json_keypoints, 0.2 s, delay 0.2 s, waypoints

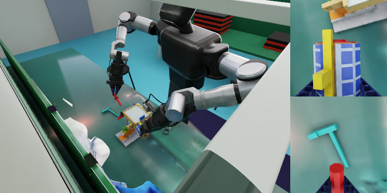R 391 -241 140, 33 12 -94, -94 3 -33, 16. L 398 202 202, 30 -41 -86, -95 -1 -33, 54. Camera 644 618 871, -39 -65 -65, -86 51 0
{"right": {"points": [350.8, -255.8, 252.5, 407.6, -242.0, 146.1, 373.9, -241.0, 134.3]}, "left": {"points": [362.1, 250.7, 305.0, 363.3, 201.5, 189.5, 433.1, 202.0, 213.6]}}

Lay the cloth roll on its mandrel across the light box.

{"right": {"points": [375.9, -240.2, 269.0, 422.5, -225.7, 158.9, 403.5, -225.4, 152.7]}, "left": {"points": [371.2, 225.9, 314.2, 390.0, 176.1, 205.5, 420.7, 175.0, 216.1]}}
